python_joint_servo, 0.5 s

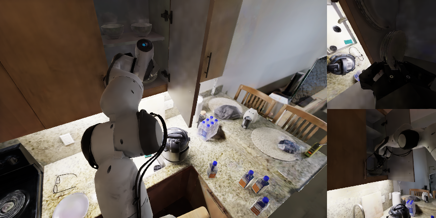R joints 7 25 -31 -77 29 140 71, 804 -229 764, 68 -12 -72, 71 -15 69, 27. Camera -94 -19 1199, 73 -29 -62, -36 -93 1
arm.servo_j([0.115, 0.431, -0.535, -1.340, 0.499, 2.445, 1.241])
arm.gripper.move(0.027)

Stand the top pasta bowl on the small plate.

arm.servo_j([0.109, 0.472, -0.538, -1.275, 0.489, 2.423, 1.265])
